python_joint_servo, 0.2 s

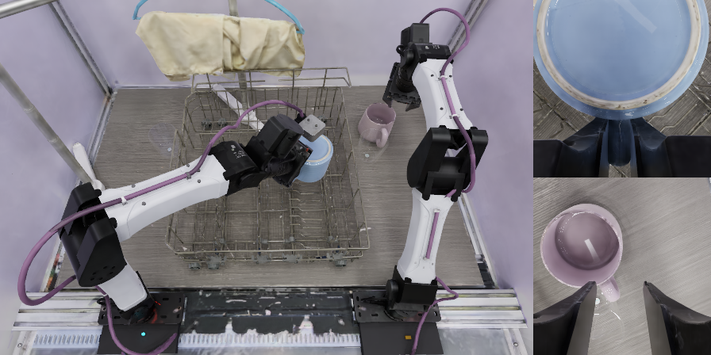R joints -4 131 130 -60 15 14, 523 -381 161, 45 -29 -85, -40 -91 9, 43. L joints -55 99 83 -26 -6 -5, 287 -66 198, 52 -54 -66, -72 -70 -1, 15. Camera -111 -6 856, 50 1 -87, -1 -100 -1
right.servo_j([-0.077, 2.286, 2.272, -1.054, 0.261, 0.248])
right.gripper.move(0.043)
left.servo_j([-0.962, 1.719, 1.443, -0.451, -0.113, -0.092])
left.gripper.move(0.015)

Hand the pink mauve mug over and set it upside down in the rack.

right.servo_j([-0.080, 2.277, 2.266, -1.047, 0.280, 0.248])
right.gripper.move(0.044)
left.servo_j([-0.958, 1.722, 1.445, -0.462, -0.121, -0.103])
left.gripper.move(0.000)
